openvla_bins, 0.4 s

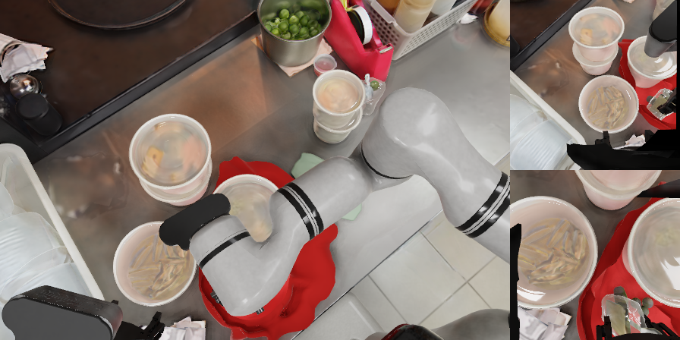R -23 197 683, 0 35 94, 86 -48 18, 47. L -172 205 558, 6 -8 99, 97 25 -4, 58. Camera 792, 0 -35 -94

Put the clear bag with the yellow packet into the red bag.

128 122 113 128 128 128 199 128 128 128 128 128 128 234
